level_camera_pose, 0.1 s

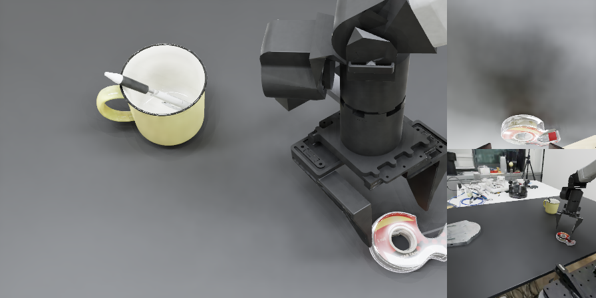R 179 511 178, 17 94 -28, 85 1 52, 74. Camera 557, 0 89 45, 100 0 0
R545628295517594472585501552074

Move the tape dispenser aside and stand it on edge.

R548632292520594471584499554073
